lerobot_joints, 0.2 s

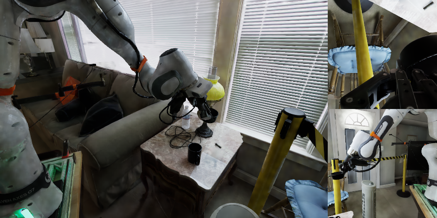R joints 33 21 -30 -127 6 177 35, 683 17 377, 54 -10 -83, 50 84 22, 7. Camera 263 -466 733, 34 83 -45, 92 -39 -1
{"j1.pos": 33.0, "j2.pos": 20.6, "j3.pos": -30.0, "j4.pos": -127.0, "j5.pos": 6.4, "j6.pos": 177.3, "j7.pos": 35.2, "grip.pos": 8}

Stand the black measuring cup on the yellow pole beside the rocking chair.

{"j1.pos": 27.3, "j2.pos": 18.9, "j3.pos": -29.3, "j4.pos": -118.0, "j5.pos": 6.2, "j6.pos": 167.7, "j7.pos": 29.3, "grip.pos": 0}
